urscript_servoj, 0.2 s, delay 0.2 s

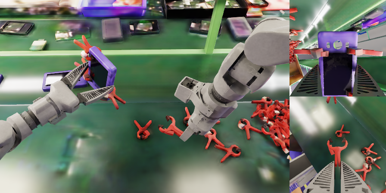R joints 48 -51 -133 -122 117 -55 -9, 438 -129 173, 16 20 -97, 79 -62 0, 17. L joints 27 78 95 -100 127 38 5, 626 145 248, 71 -70 0, 67 68 30, 109. Camera 28 4 813, 67 -1 -75, -2 -100 0
servoj([0.8363, -0.8870, -2.3266, -2.1214, 2.0491, -0.9616, -0.1601]) # right
rq_move(218) # right
servoj([0.4659, 1.3610, 1.6653, -1.7500, 2.2103, 0.6668, 0.0796]) # left
rq_move(24) # left

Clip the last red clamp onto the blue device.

servoj([0.8526, -0.7155, -2.2451, -2.0125, 2.2929, -0.8931, -0.2769]) # right
rq_move(255) # right
rq_move(107) # left
